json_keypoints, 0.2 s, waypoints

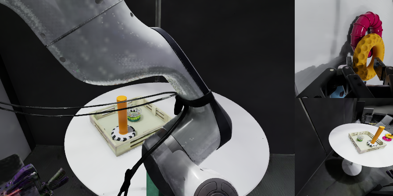R 529 -256 47, 49 50 -71, 50 50 70, 41. Camera 183 -475 548, 61 63 -49, 72 -70 -1
{"arm": {"points": [470.1, -316.9, 132.3, 513.4, -271.8, 25.4, 544.2, -241.0, 68.4]}}

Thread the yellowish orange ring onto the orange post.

{"arm": {"points": [469.2, -318.5, 134.0, 512.5, -273.8, 26.8, 543.7, -242.4, 70.5]}}
